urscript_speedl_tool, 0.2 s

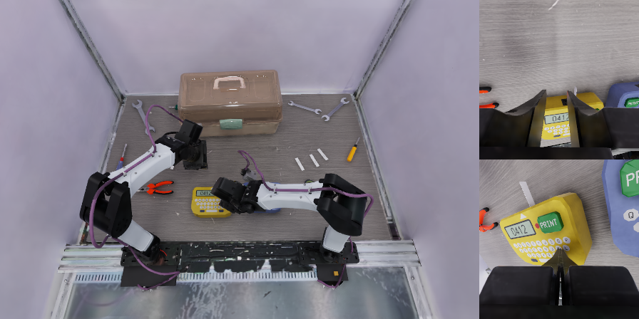R -65 913 341, -28 84 46, 83 46 -33, 0. L -155 874 475, 17 89 42, 98 -18 -2, 31. Camera 972, -1 87 50, 100 1 0

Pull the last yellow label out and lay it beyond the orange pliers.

speedl(in_tool([-0.013, 0.054, 0.035, -0.10, -0.02, -0.06]), a=5) # right
rq_move(255) # right
speedl(in_tool([-0.066, 0.149, 0.042, 0.16, -0.05, 0.23]), a=5) # left
rq_move(153) # left
